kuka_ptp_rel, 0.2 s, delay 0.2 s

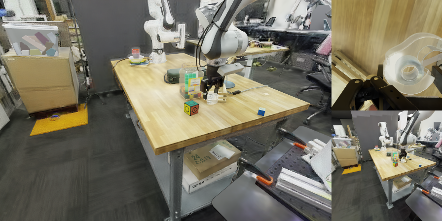R joints -1 25 -7 -130 9 157 -15, 536 -84 76, 3 1 -100, 5 100 1, 71. Camera 24 560 453, 71 -50 -50, -59 -81 -2

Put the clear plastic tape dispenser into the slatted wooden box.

PTP_REL {A1 -2.32, A2 1.73, A3 0.31, A4 4.19, A5 0.11, A6 -2.37, A7 -5.09}
GRIP(31.7)
